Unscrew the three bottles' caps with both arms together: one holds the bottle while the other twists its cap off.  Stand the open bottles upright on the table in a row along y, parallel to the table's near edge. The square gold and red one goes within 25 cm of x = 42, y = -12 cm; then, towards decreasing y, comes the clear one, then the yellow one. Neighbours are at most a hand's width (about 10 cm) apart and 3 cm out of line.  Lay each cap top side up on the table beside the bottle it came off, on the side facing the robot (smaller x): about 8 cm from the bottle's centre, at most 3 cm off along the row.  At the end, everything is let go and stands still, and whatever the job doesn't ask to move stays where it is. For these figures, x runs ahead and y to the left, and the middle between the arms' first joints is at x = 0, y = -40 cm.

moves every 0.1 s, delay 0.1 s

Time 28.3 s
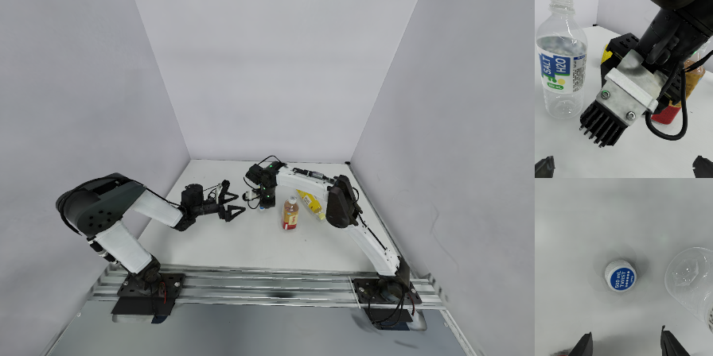C542 R504654380498595530497470595047 L477637366591517538541479412102

R519442513502498510500 L535501492512509498500
R522449520502499511500 L536502492513509497500
R526453525501500513500 L543506489513511498500
R522460521502499511500 L535504490511509498500
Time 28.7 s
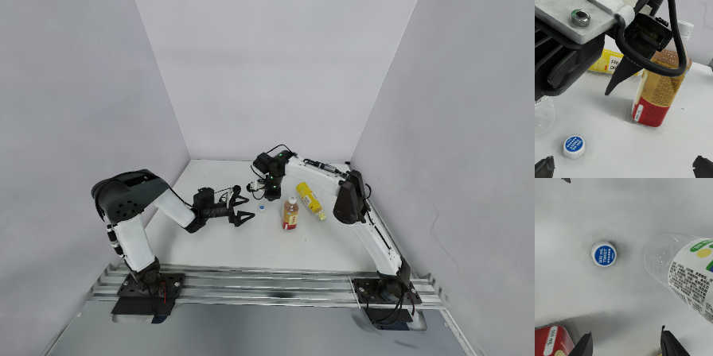C542 R508645383493595529499471596047 L486640364594515531533484407102

R516467520503498510500 L530502491511507497500
R507472517504496509500 L527500493511506497500
R504475516505495508500 L527502492510506497500
R502475514505495507500 L525503492509505498500
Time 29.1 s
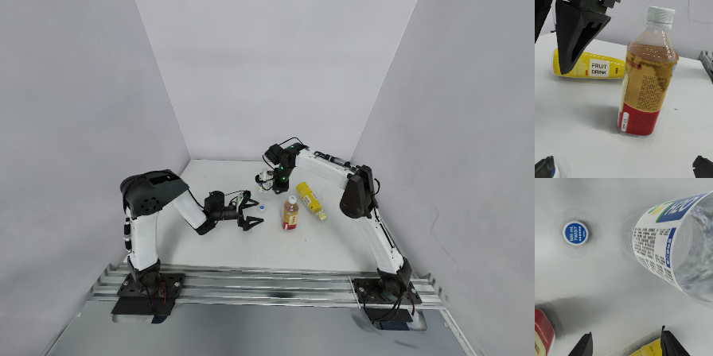C542 R516641390488595527504473596047 L498644361597512522523491403102

R503476515505496506500 L520501493508504498500
R504476515505497506500 L517500494507503498500
R501476513505497506500 L513499496506503498500
R498477510505497505500 L511500496505502499500
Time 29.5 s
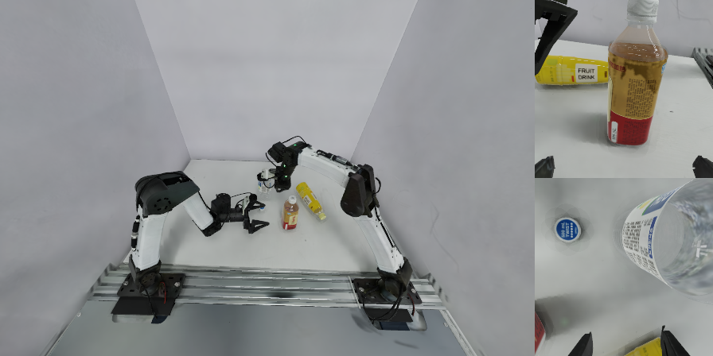C542 R518641393486595527503473596047 L503646359598510518519495402102

R496477509506497505500 L510500496504502499500
R496479508505497505500 L511501494504502499500
R497483507504497504500 L512502494504503499500
R497483507504498504500 L511502494504502499500
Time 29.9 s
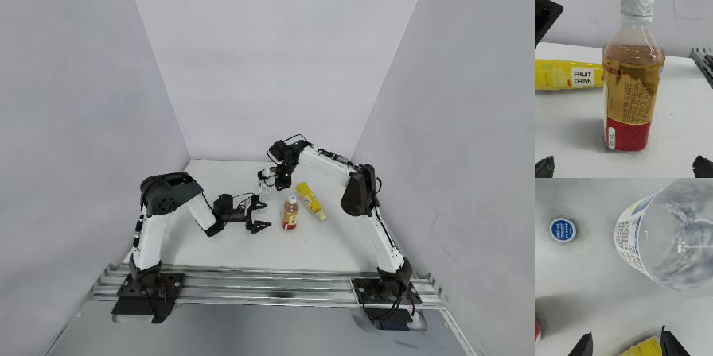C542 R518639394484595528503472596047 L506646359598508516517497401102

R498483508504498504500 L508500496504502500500
R498484507504498503500 L506499496503501499500
R498485506504498503500 L504498497503501500500
R498486506504498503500 L504499497
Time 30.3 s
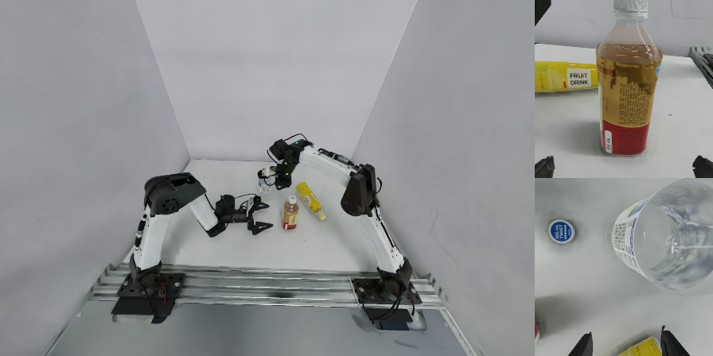C542 R518638395483594529503471596047 L508647358599508515515498401102

R499487505503498503500 L503499496
R498487505503498503500 L503499496
R498488505503499503500 L503500497
R498490503503499502500 L502500498
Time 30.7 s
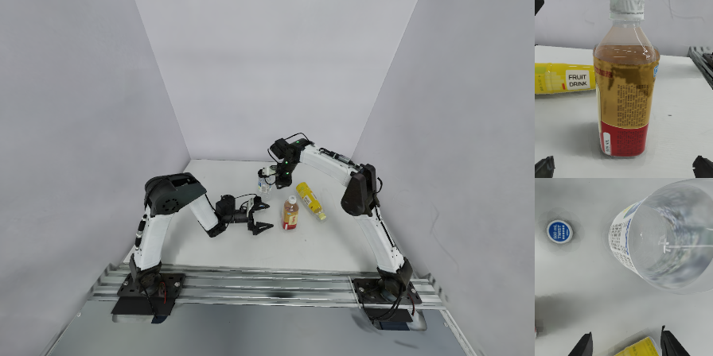C542 R518637396482594529502470596047 L508646358599507515515499401102

R498494500
R499495499
R500496499
R500496498
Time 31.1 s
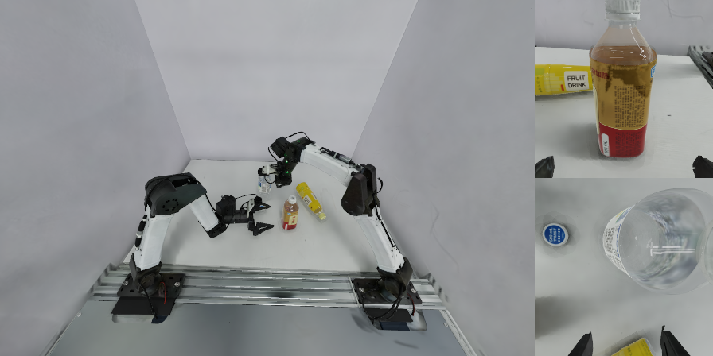C542 R517636397481593531502469595047 L508646357599507515515501401102

R500496498
R501497498
R501497498
R501497498
R500499498
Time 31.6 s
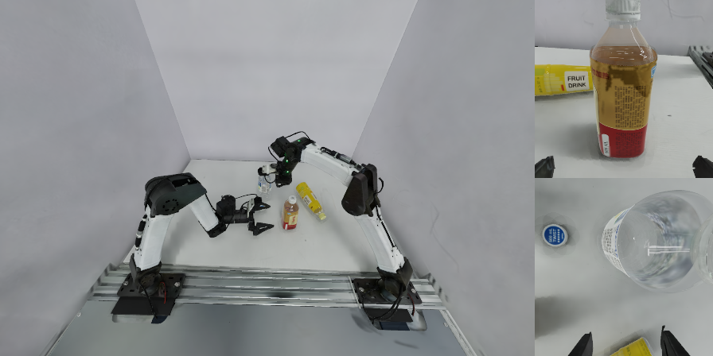C542 R517635397480593531502468595047 L508646357599507515515501401102

R500502499
R500503499
R501503500
R501503500
R501503500
R500503499
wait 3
R501500499499503500505 L507504501
R501499497498505501505 L513509501
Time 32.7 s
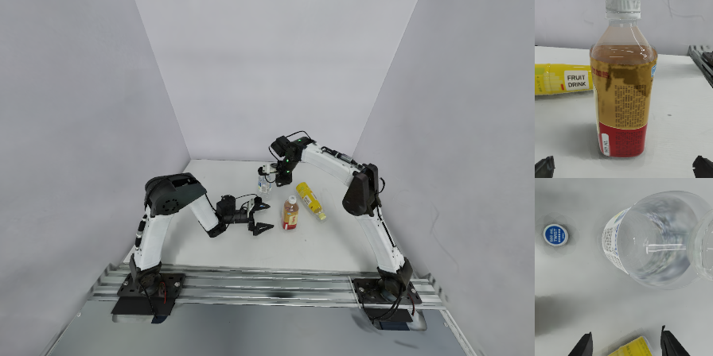C542 R517635397480593531502468595048 L509647357599508515515500401102

R502496493496509503500 L526516502500500499500
R503493489494514504500 L533523502
R503493489494513504500 L527519503
R503487485494515505500 L529510505500498496500
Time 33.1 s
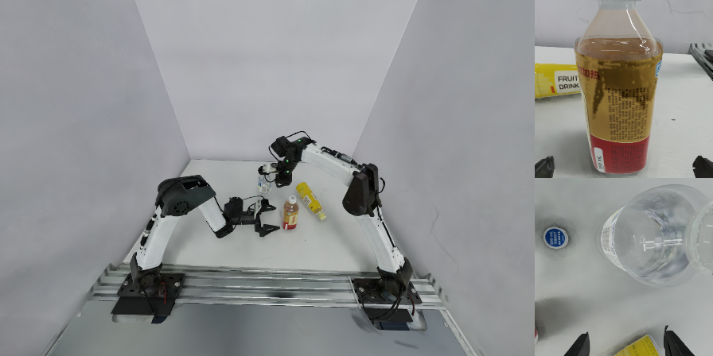C542 R518635396481593531509471595051 L517651358599507513513501401102

R503483481493516505500 L530504507500498494500
R503480475492518506500 L535502508500498493500
R502478472492520506500 L535502506500499493500
R503477469492521507500 L524500504499498494500
